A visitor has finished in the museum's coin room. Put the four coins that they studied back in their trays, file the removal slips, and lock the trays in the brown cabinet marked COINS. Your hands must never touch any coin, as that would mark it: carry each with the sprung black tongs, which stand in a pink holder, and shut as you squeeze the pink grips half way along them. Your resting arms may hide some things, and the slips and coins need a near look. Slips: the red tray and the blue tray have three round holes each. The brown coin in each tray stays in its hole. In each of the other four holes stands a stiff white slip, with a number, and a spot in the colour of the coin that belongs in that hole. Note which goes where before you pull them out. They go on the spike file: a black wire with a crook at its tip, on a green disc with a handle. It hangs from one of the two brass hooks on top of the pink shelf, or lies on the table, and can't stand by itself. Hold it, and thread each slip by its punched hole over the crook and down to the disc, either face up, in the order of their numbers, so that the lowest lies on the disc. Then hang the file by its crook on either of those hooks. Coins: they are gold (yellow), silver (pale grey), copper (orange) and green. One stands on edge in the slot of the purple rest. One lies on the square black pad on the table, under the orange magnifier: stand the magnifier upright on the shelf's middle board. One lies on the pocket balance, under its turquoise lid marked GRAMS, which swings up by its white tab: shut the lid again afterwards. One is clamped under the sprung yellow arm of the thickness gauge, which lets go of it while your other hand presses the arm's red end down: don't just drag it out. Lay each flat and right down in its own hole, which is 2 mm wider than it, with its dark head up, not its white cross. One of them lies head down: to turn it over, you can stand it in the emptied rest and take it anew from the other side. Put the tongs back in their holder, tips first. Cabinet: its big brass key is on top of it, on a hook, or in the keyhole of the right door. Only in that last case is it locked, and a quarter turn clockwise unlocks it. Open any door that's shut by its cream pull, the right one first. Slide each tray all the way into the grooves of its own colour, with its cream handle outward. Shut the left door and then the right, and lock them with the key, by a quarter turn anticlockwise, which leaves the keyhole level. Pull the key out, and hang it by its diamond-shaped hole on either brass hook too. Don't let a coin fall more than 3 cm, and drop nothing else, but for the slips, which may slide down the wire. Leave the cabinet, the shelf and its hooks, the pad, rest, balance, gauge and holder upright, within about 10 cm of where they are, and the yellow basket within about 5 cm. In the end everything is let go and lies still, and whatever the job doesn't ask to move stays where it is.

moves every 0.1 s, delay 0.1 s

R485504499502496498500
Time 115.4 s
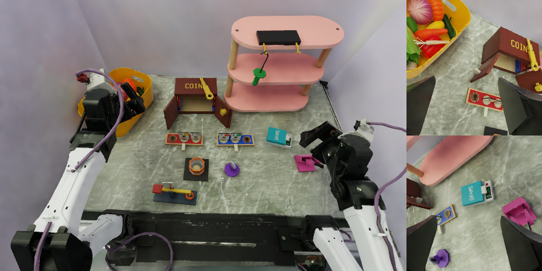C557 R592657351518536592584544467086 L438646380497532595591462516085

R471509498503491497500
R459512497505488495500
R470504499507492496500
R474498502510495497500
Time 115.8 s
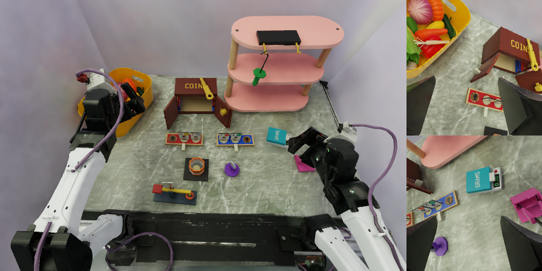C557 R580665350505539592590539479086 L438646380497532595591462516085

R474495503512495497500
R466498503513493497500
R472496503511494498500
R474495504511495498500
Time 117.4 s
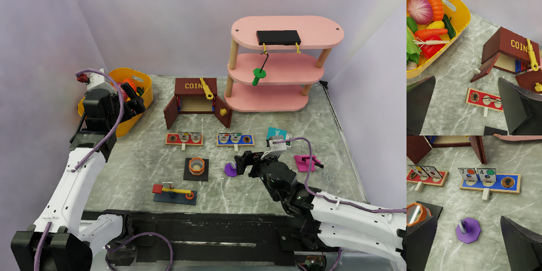C557 R537680349469525592594518527086 L438646380497532595591462516085

R463490501512490502500
R454491500512487501500
R462491499510489501500
R459486500511488503500
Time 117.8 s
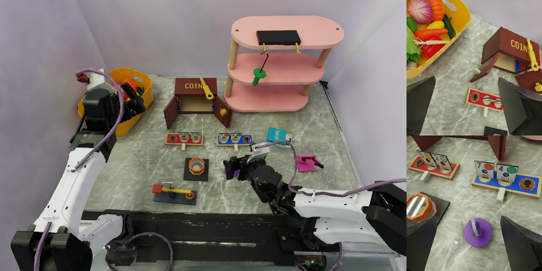C557 R528686348461524589592511538086 L438646380497532595591462516085

R453480501512487505500
R445483500512485504500
R452481500511487504500
R452478500511487505500
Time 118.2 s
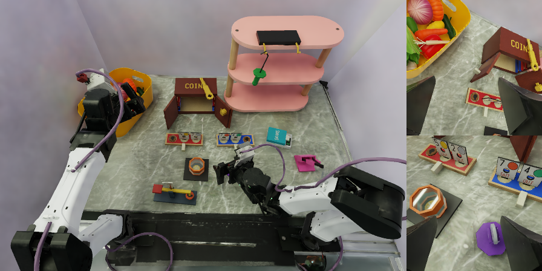C557 R518690348451522584587505549086 L438646380497532595591462516085

R452478500511487505500
R450482499511486504500
R453485498510487503500
R465482498508490504500
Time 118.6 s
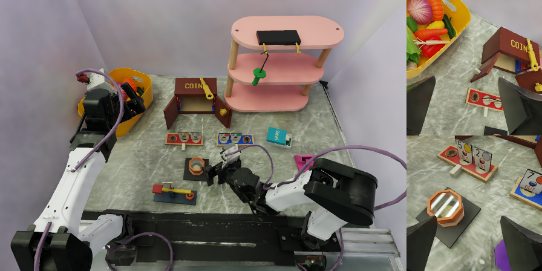C557 R507691348443520580581500558086 L438646380497532595591462516085

R471482501508493506500
R476484503507495507500
R477490504506496506500
R479490504505496505500
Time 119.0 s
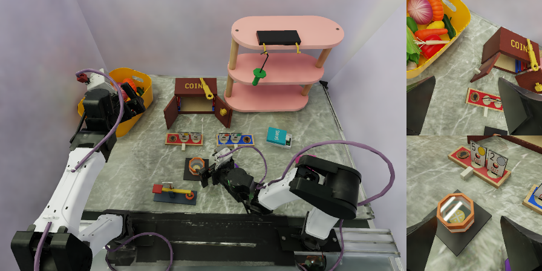C557 R503693348440519578579498562086 L438646380497532595591462516085

R479485504505496507500
R480483504505496507500
R481485504505497507500
R482487505505497506500
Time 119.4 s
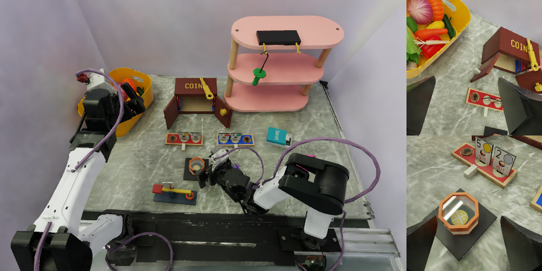C557 R500695348438518576577498563086 L438646380497532595591462516085

R484485505505498506500
R485483504505498506500
R486480504505498507500
R487480504505498507500
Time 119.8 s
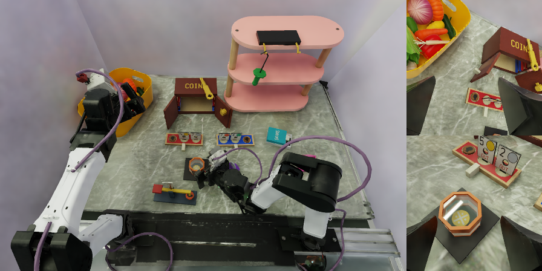C557 R499696349437518576577497564086 L438646380497532595591462516085

R487481504504499506500
R488481504504499506500
R490483503503499505500
R494489501502499504500
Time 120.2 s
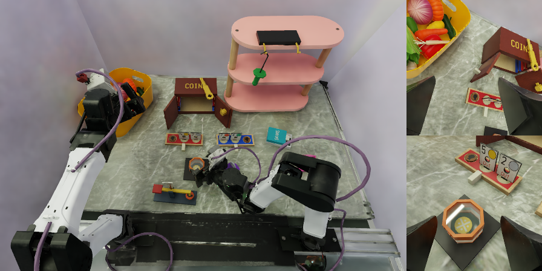C557 R497693350436513576576498565086 L438646380497532595591462516085

R498495500
R499497500
hold
hold
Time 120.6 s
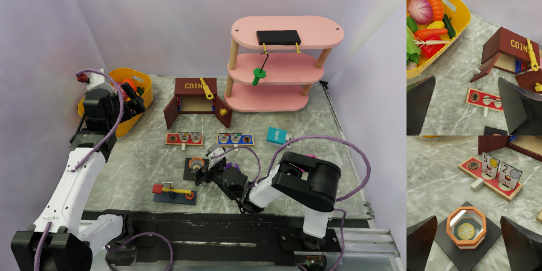C557 R496692350435511575576499565086 L438646380497532595591462516085

hold
R495510502500500499493
R490521505501499499493
R490524505500499499492
R493523503
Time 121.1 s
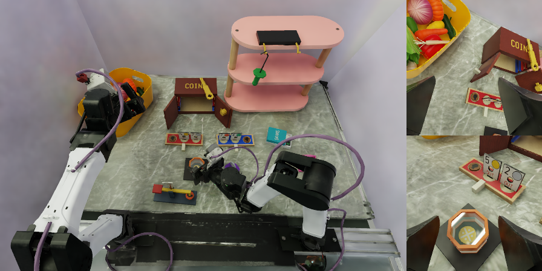C557 R494696351435512575575498566078 L438646380497532595591462516085

R497510501
R496500502
R498500502
R500504501
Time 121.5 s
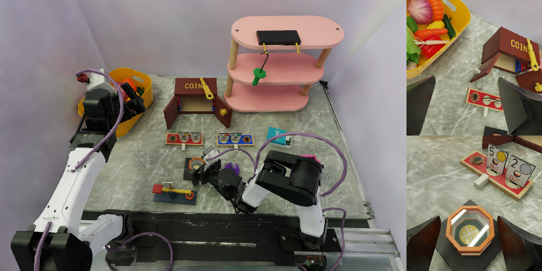C557 R492698351434511575575499566076 L438646380497532595591462516085

R501505500
R501505500
R501505500
R501505500500500499470
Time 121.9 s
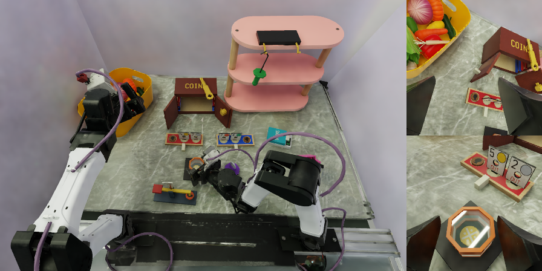C557 R492698351434511575575499566076 L438646380497532595591462516085

R501503500500500499470
R500501500500500499478
R500501500500500499489
R500501500500500499489
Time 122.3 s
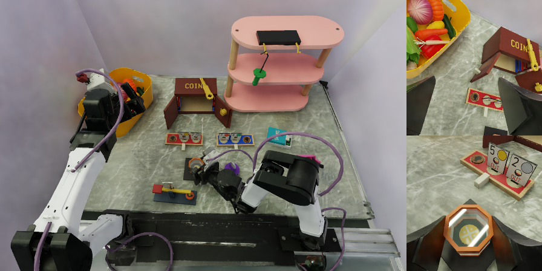C557 R493699351434512574575498566058 L438646380497532595591462516085

R500501500500500500489
R501494500
R500487500
R508469505500501499490
R516450510500503500490
R526447518501505501490
R536457524501507501490
R543483525499508497490
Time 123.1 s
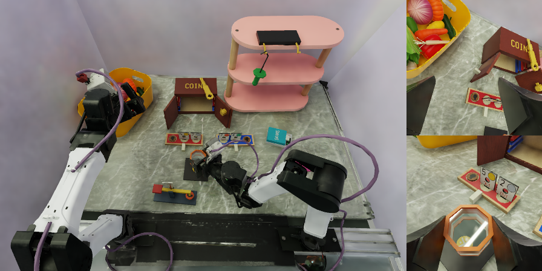C557 R497681356437505577577500563058 L438646380497532595591462516085

R536506514496506493490
R536506512496505494490
R535496513497505497490
R541487518499506499490
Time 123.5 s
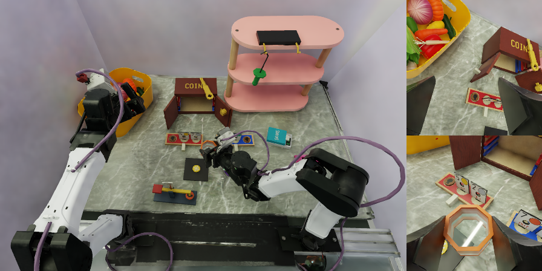C557 R506682361442511581581498558058 L438646380497532595591462516085

R535487515499505500490
R534489513499505499490
R533493512498504498490
R539493516498506498490
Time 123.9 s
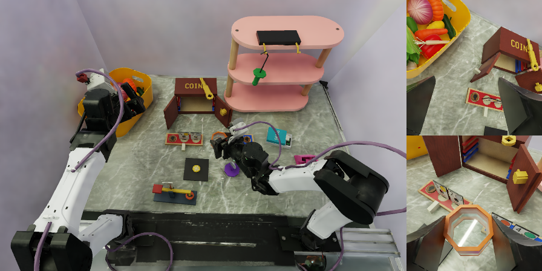C557 R516676368448510585585498552058 L438646380497532595591462516085

R534494513498505498490
R533493512499505499490
R532493511498504499490
R538490516498505499490
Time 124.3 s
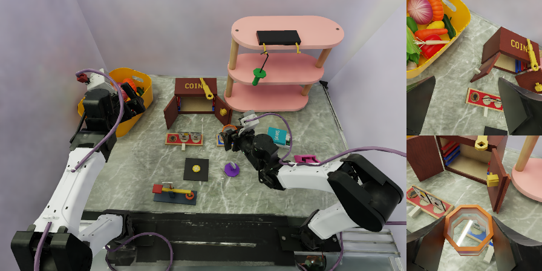C557 R526673374454511588589498546058 L438646380497532595591462516085

R532491513499505499490
R530487513500504500490
R528485514500504500490
R533481519500505500490
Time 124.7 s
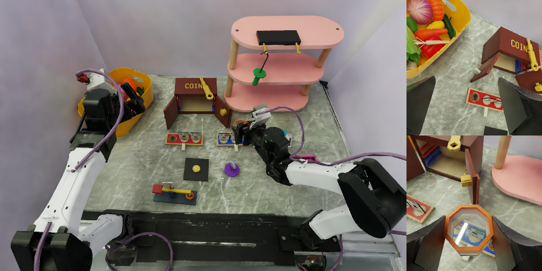C557 R536672378460513591591498541058 L438646380497532595591462516085

R528478517501505501490
R526474517502505502490
R526475517502504501490
R532475520502505501490
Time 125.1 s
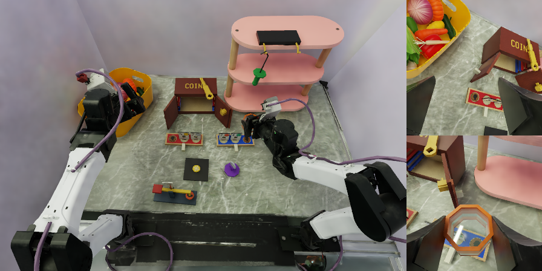C557 R546669384466514593594498534058 L438646380497532595591462516085

R528477517502505501490
R527476516503504501490
R526475516502504501490
R533471521503505501490
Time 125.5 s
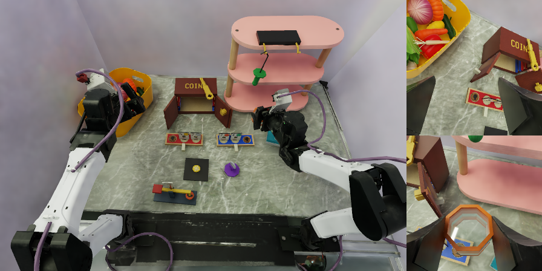C557 R555666390472514595596498528058 L438646380497532595591462516085

R528474517503505501490
R527477516502505501490
R526481516501504501490
R533479521501506501490
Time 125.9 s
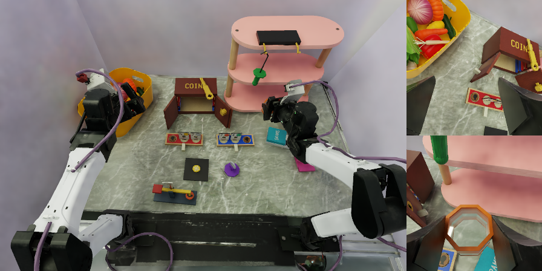C557 R565659396479512597598498522058 L438646380497532595591462516085

R529482518501505501490
R527486518500505500490
R526488518499504500490
R532485522499506500490
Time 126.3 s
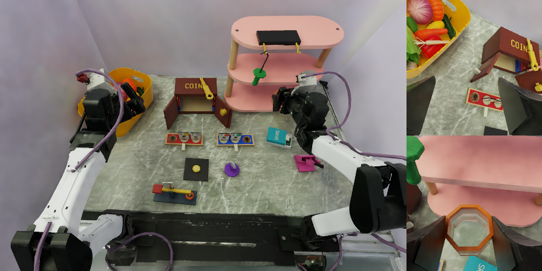C557 R574654401485511598599498515058 L438646380497532595591462516085

R528486518500505500490
R527486519500505500490
R526487521499504500490
R530485526499506500490
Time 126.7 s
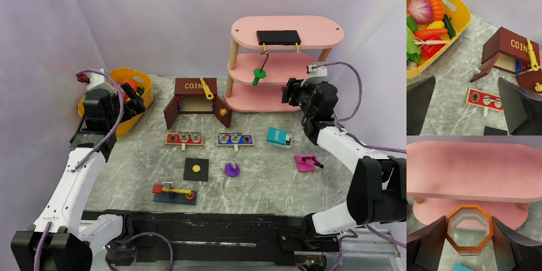C557 R584650408491511599600498509058 L438646380497532595591462516085

R526488533500505500490
R516493534500503500490
R508497533499502500490
R504499522
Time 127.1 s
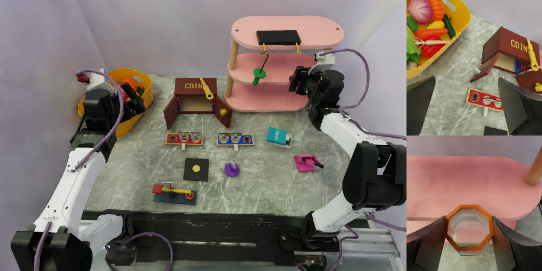C557 R590648419496511599600498504058 L438646380497532595591462516085

R503497517
R502494514
R502493516
R502495515
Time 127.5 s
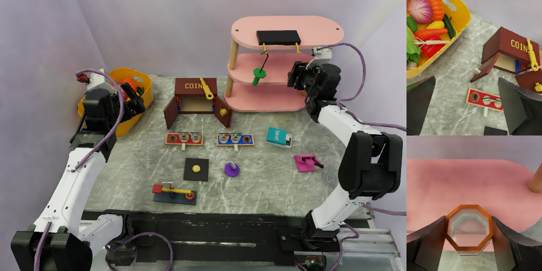C557 R591649423496512599600498504058 L438646380497532595591462516085

R502496512
R501495510
R501494510
R501494510
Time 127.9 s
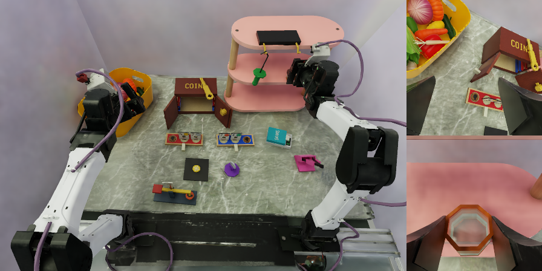C557 R591649428496513599600498504058 L438646380497532595591462516085

R501494509
R501495506
R501495503
R502494501
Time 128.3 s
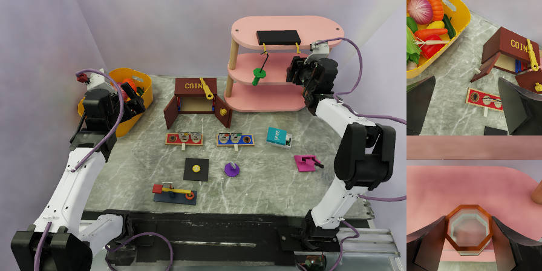C557 R591650430496513599600498504058 L438646380497532595591462516085

R502493501
R502493501
R501493501
R501494501
R501496500
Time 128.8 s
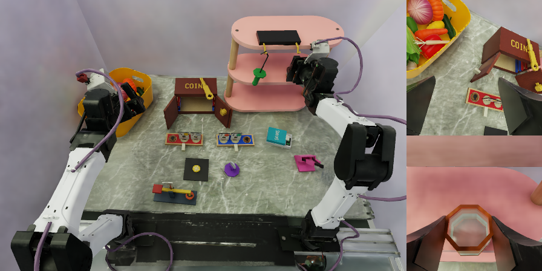C557 R591649430496512599600498504058 L438646380497532595591462516085

R502498500
R502499500
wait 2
R501500503
R501500506
R501501509
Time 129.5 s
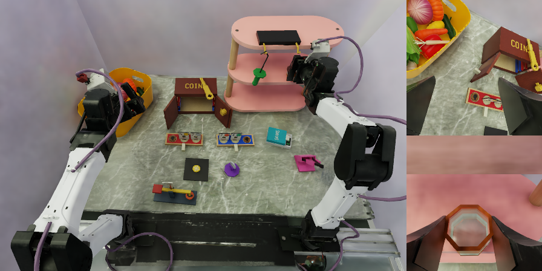C557 R591648430497511599600498504058 L438646380497532595591462516085

R500504507
R500509505
R500511504498500500490
R501510503
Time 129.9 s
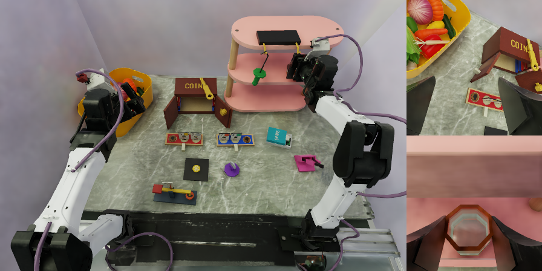C557 R591648432497511599600498504058 L438646380497532595591462516085

R500509503
R500507502
R500504501
R500503501
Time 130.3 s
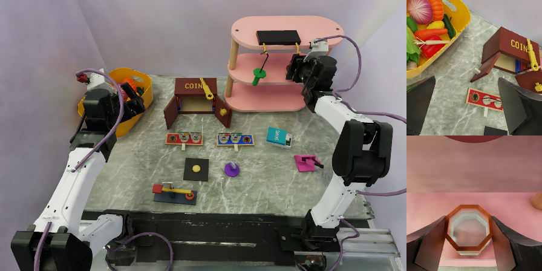C557 R591650433497513599600498503058 L438646380497532595591462516085

R500503501
R500503501
R500503501
R500502501
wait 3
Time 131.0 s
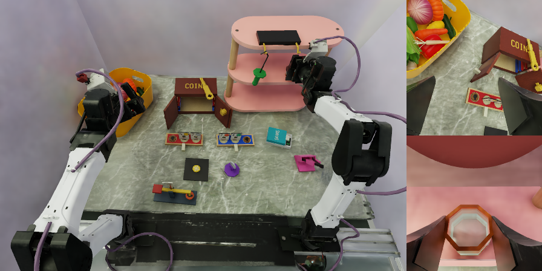C557 R591651433497513599600498503058 L438646380497532595591462516085

hold
R500499500500500500519
R500499500500500500519
R500499500500500500517
hold
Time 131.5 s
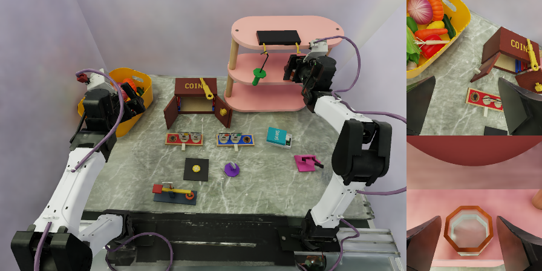C557 R591650433497512599600498503075 L438646380497532595591462516085

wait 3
R501499490
R502498480
R503497465
R504496452
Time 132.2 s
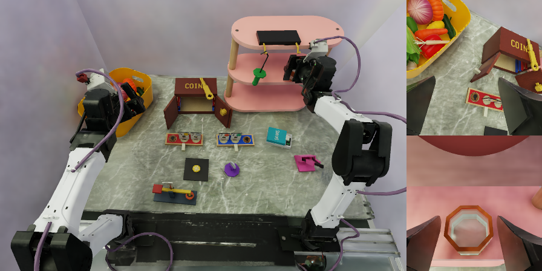C557 R591652431497514599600498503076 L438646380497532595591462516085

R505490445
R507496448498499506496
R508509451494498511500
R506517465493497512500
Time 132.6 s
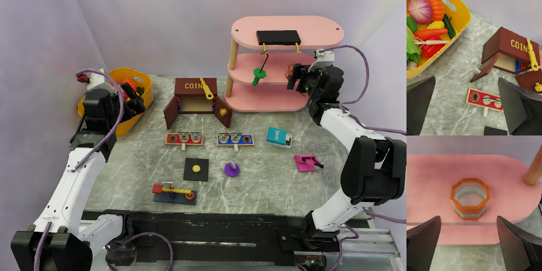C557 R593648416497513599600500503072 L438646380497532595591462516085

R503532470488496516494
R500541472484494520494
R499547469481493523490
R500548467479493525494
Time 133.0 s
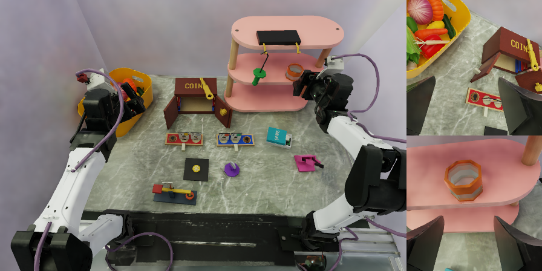C557 R596655410493520598599514504065 L438646380497532595591462516085

R498545465480492527490
R495544465480492528494
R494546464479492528490
R493547464479491528494
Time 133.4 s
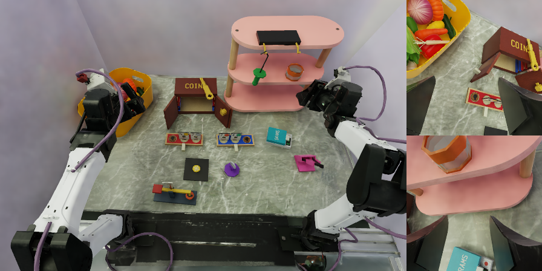C557 R599665404485530594593536504054 L438646380497532595591462516085

R492549464478491528491
R492554463477491529494
R492557462475491530491
R491556461475491530494
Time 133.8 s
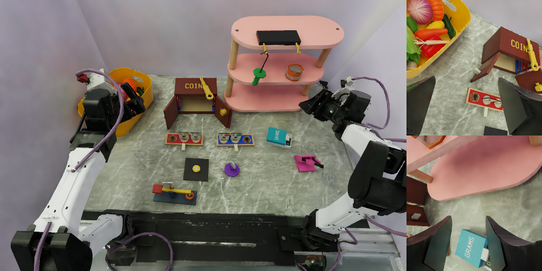C557 R601674398473537589583556502044 L438646380497532595591462516085

R491552461476491530491
R490550460477491530494
R488548460477491530490
R486545461479492529494
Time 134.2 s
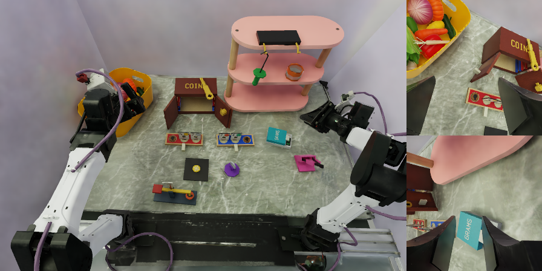C557 R603686392460543581568573495033 L438646380497532595591462516085

R484536465482493525500
R480529472486494520500
R478523477489495515500
R478522479491496513500
